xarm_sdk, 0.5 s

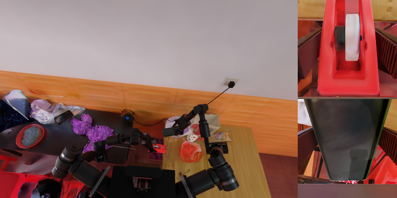R 434 -244 134, -9 32 -94, -96 -27 0, 78. L 281 -80 103, -2 -46 -89, -100 2 1, 61. Camera -146 -12 1464, 57 1 -82, 6 -100 3
right.set_servo_cartesian([434.2, -243.8, 134.1, 179.9, 19.3, -74.1])
right.set_gripper_position(774)
left.set_servo_cartesian([280.8, -79.7, 102.7, 179.3, -27.6, -90.9])
left.set_gripper_position(602)

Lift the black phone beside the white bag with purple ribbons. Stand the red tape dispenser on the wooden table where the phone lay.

right.set_servo_cartesian([434.2, -243.8, 134.2, 179.9, 19.3, -74.2])
right.set_gripper_position(635)
left.set_servo_cartesian([251.5, -191.7, 55.7, 179.6, -27.7, -85.2])
left.set_gripper_position(444)
